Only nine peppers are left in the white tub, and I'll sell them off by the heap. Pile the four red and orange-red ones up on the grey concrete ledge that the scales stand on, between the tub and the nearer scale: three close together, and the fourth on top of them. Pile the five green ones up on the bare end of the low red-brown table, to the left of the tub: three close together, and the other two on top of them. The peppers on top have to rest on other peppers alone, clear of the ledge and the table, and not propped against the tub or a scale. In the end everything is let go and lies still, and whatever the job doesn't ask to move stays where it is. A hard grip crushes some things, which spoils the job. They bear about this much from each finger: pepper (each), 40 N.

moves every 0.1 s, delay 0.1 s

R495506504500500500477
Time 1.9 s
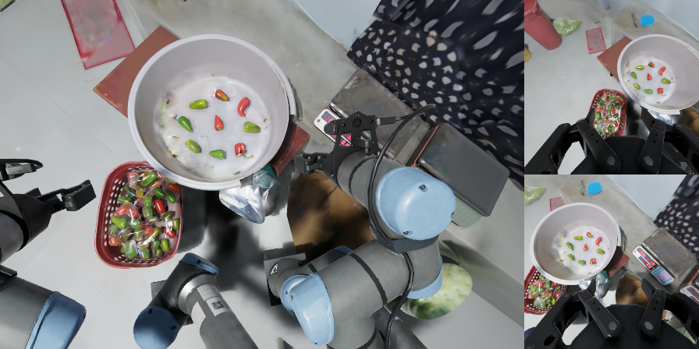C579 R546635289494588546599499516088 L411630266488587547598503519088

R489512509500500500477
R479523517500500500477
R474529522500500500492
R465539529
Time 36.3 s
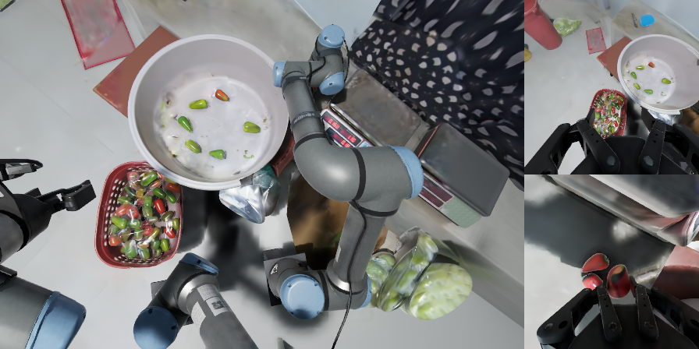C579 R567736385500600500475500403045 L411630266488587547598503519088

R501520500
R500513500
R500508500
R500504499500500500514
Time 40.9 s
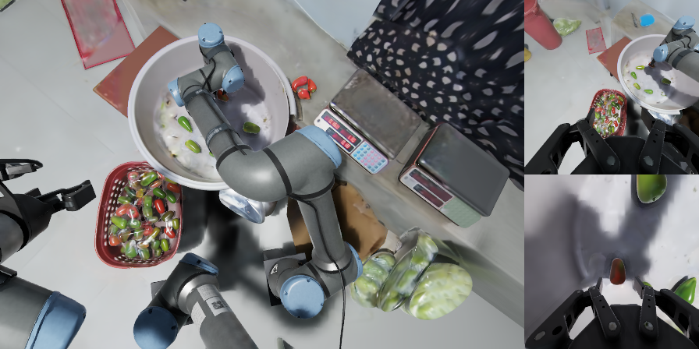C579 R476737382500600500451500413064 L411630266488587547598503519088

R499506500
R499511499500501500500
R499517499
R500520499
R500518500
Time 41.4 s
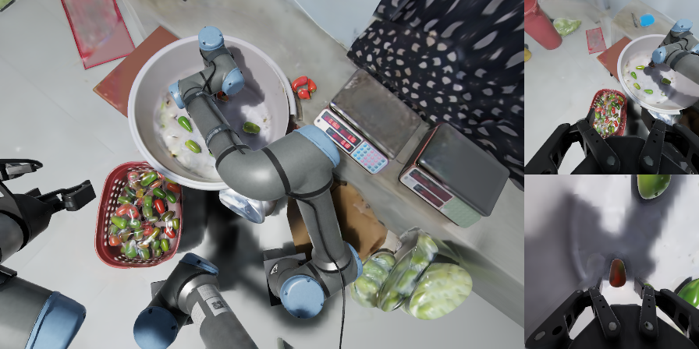C579 R476741381500600500450500413064 L411630266488587547598503519088

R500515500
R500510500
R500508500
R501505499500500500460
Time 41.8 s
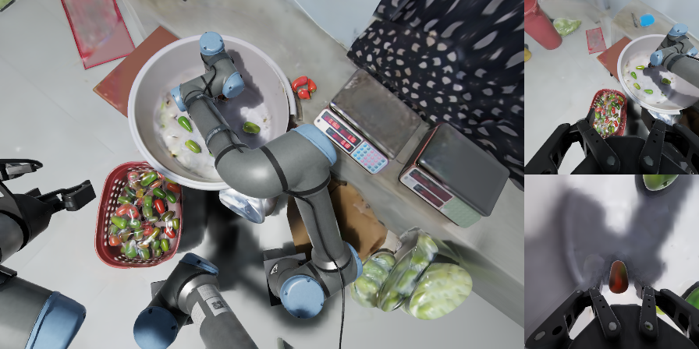C579 R475745382500600500450500413064 L411630266488587547598503519088

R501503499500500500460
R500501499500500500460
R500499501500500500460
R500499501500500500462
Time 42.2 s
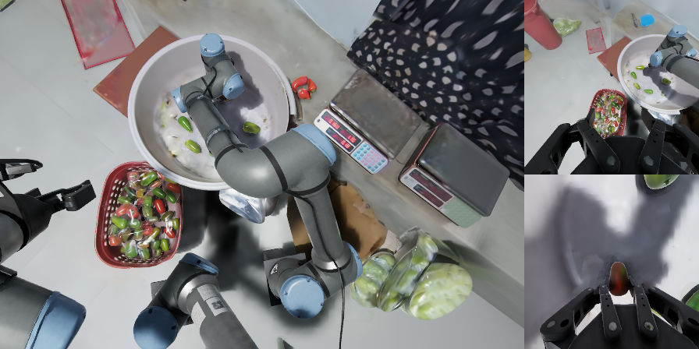C579 R476746381500600500450500413039 L411630266488587547598503519088

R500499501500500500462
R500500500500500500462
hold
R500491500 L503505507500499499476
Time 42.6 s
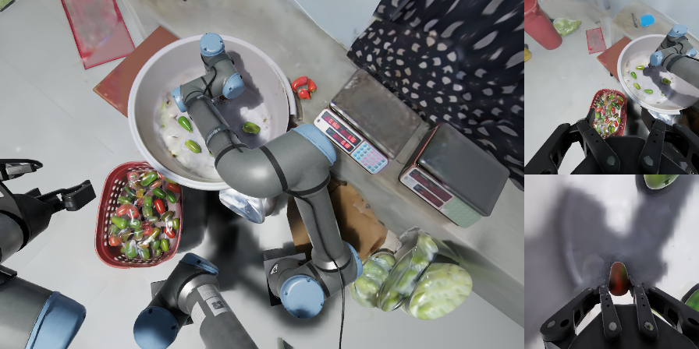C579 R476746381500600500450500413039 L411630266488587547598503519088

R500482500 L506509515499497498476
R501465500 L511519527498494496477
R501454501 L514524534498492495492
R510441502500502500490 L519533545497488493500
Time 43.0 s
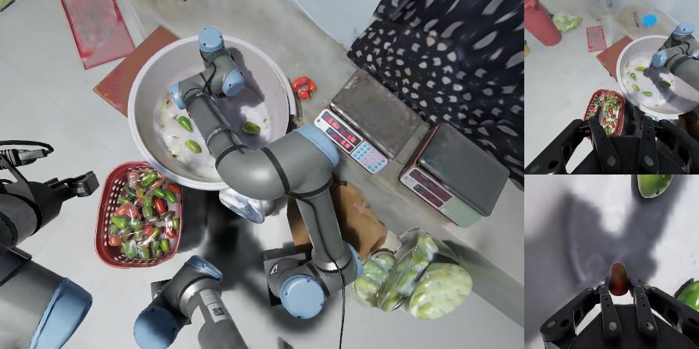C579 R476739381500600499450500413039 L414634272488588546597501524064

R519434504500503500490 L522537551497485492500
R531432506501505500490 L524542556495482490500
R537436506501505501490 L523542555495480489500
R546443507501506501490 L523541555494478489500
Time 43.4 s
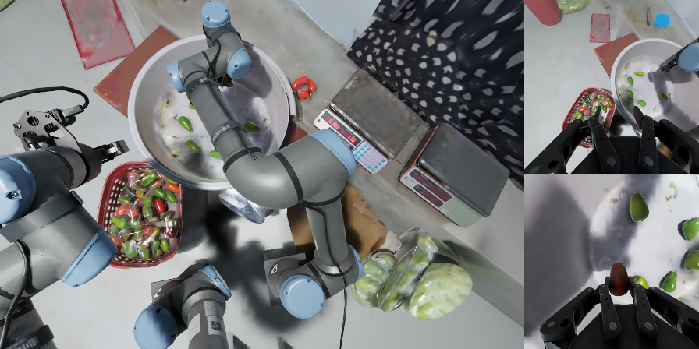C579 R485714383501600500446500416038 L423650293490592538589491545064

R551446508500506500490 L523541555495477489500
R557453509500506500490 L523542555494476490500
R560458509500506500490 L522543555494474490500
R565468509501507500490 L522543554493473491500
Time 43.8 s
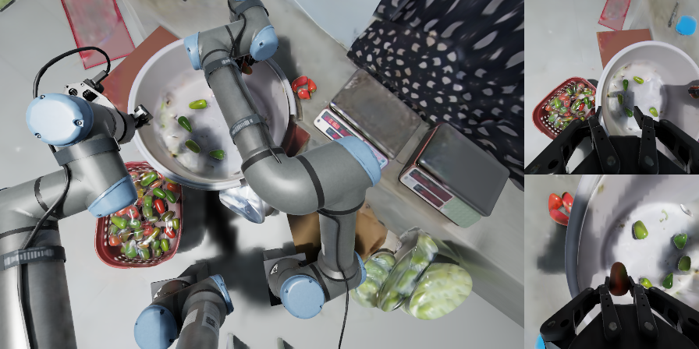C579 R506696386500600499440500420038 L431666314493596528568484571064

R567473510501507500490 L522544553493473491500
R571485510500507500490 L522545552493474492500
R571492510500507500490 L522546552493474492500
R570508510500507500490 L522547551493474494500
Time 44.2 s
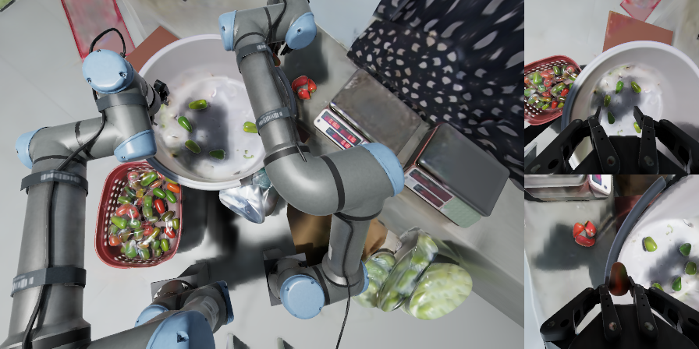C579 R528690389500600500433500425038 L438680331495598519542485589064

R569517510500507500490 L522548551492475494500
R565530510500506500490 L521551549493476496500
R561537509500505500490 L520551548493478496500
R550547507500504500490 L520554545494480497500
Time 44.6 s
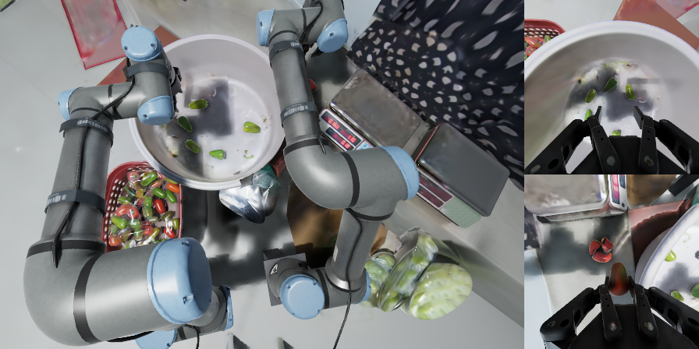C579 R553697393500600500427500431038 L446698349498600508511492599064

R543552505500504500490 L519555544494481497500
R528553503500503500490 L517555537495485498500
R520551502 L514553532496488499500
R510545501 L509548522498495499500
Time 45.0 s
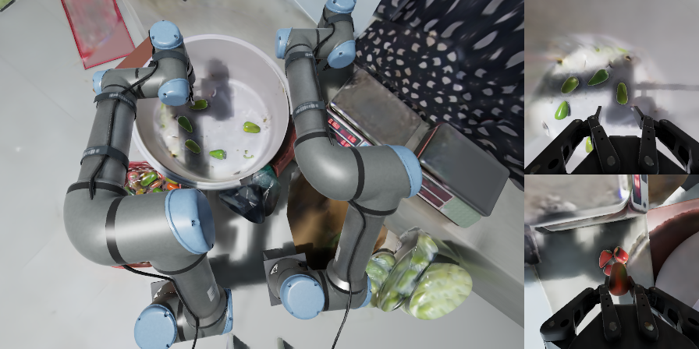C579 R567717395500600500424500435038 L453720366500600500487500599064

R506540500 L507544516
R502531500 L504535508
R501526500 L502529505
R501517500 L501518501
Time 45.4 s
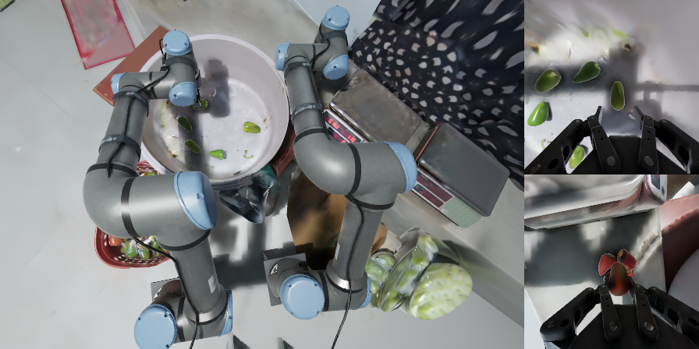C579 R569728395500600500424500435038 L455732370501600500485500599064

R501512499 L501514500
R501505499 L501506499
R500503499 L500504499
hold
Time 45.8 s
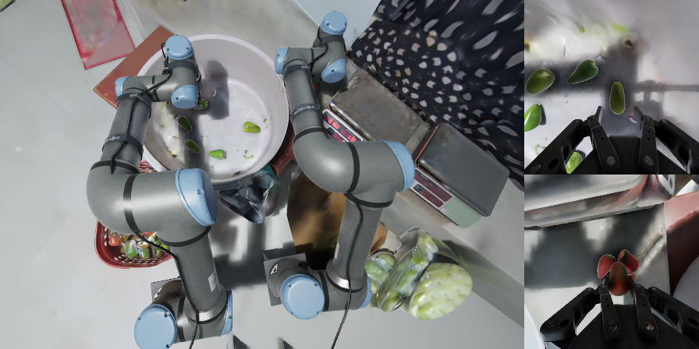C579 R569732395500600500424500435038 L455737370501600500485500599064

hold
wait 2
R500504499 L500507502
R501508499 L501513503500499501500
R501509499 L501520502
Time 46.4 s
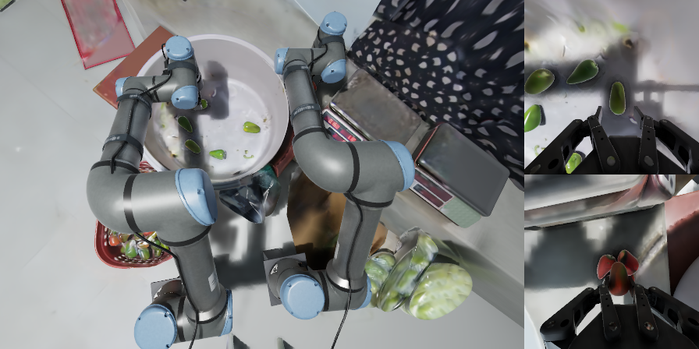C579 R569733395500600500424500435038 L455739370500600500485500599064

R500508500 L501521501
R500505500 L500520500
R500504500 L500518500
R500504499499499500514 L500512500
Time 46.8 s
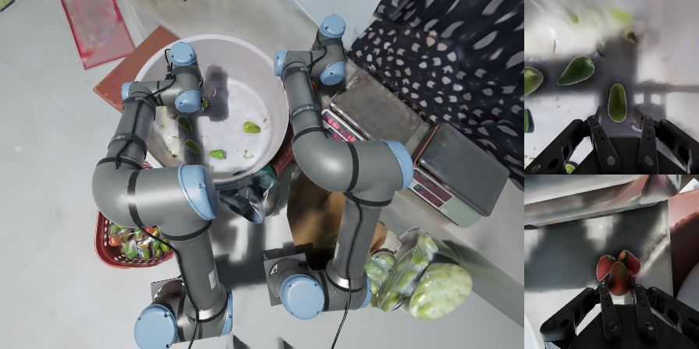C579 R569735395500600500424501435038 L455745371500600500485500599064

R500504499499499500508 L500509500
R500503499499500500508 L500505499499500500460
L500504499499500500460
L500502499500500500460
